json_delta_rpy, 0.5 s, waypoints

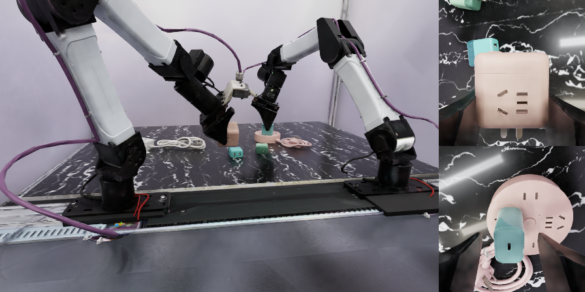R 445 -144 68, 11 33 -94, 93 -37 -2, 59. L 218 58 99, 20 -72 -67, -94 6 -35, 57. Camera -484 163 282, 95 -12 -30, -13 -99 0

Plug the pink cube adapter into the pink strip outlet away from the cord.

{"right": {"position": {"x": -23.0, "y": 3.8, "z": 44.6}, "rotation": {"roll": 5.4, "pitch": 11.3, "yaw": -18.0}, "grip": 0.93}, "left": {"position": {"x": 44.9, "y": -19.0, "z": 48.9}, "rotation": {"roll": -1.6, "pitch": -25.9, "yaw": 8.5}, "grip": 0.19}}
